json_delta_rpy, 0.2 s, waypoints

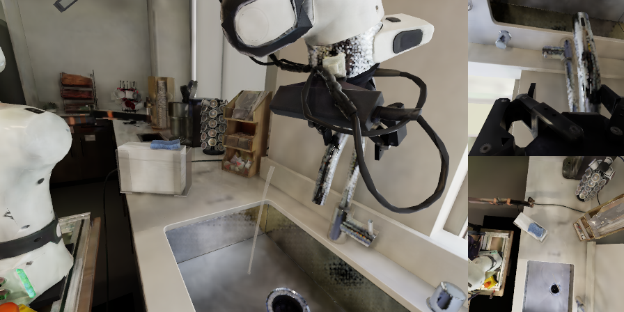R 584 -299 323, 57 11 -81, -18 98 2, 88. Camera 207 -533 422, 45 84 -31, 89 -46 6

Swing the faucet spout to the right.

{"arm": {"position": {"x": 24.8, "y": -15.6, "z": 15.3}, "rotation": {"roll": -0.9, "pitch": -0.6, "yaw": 8.0}}}
